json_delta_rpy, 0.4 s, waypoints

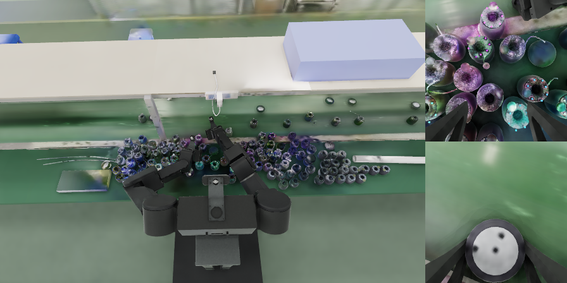R 645 3 8, 55 19 -81, 33 -94 0, 59. L 434 120 113, 49 -11 -87, -21 -98 1, 67. Camera -195 6 1341, 50 0 -87, -3 -100 -2

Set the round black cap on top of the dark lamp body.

{"right": {"position": {"x": -2.1, "y": -1.3, "z": 39.2}, "rotation": {"roll": 0.1, "pitch": -0.2, "yaw": -0.8}, "grip": 0.47}, "left": {"position": {"x": -0.1, "y": 0.1, "z": -0.3}, "grip": 0.68}}
